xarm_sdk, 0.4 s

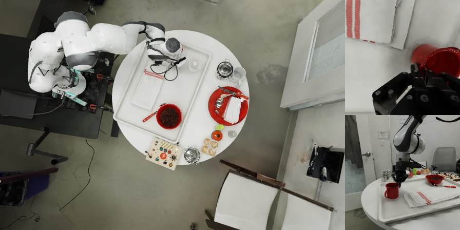R 605 266 73, 0 21 -98, -2 98 21, 6. Camera 675 -247 1351, -2 11 -99, 99 15 0
arm.set_servo_cartesian([604.6, 266.3, 73.2, 167.8, 0.2, -179.0])
arm.set_gripper_position(64)

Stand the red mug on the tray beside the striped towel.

arm.set_servo_cartesian([605.9, 267.0, 72.7, 168.5, 0.3, -179.3])
arm.set_gripper_position(302)
